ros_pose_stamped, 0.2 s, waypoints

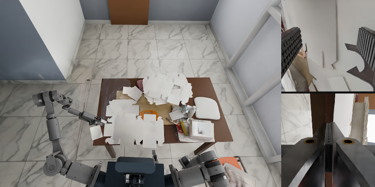R 207 -136 12, 95 8 -32, 31 2 95, 0. L 404 293 90, -7 -79 -61, 6 61 -79, 61. Camera -115 -5 1318, 56 0 -83, 3 -100 3
right_pose: {position: {x: 0.2067, y: -0.1363, z: 0.0117}, orientation: {x: 0.552, y: 0.594, z: 0.431, w: 0.396}}
right_gripper: {position: 0.0000}
left_pose: {position: {x: 0.4036, y: 0.2929, z: 0.0895}, orientation: {x: -0.046, y: -0.896, z: 0.441, w: 0.019}}
left_gripper: {position: 0.0613}

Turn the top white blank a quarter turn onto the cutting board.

right_pose: {position: {x: 0.1962, y: -0.1369, z: 0.0235}, orientation: {x: 0.550, y: 0.596, z: 0.432, w: 0.394}}
left_pose: {position: {x: 0.4037, y: 0.2931, z: 0.0893}, orientation: {x: -0.046, y: -0.896, z: 0.441, w: 0.019}}
left_gripper: {position: 0.0647}
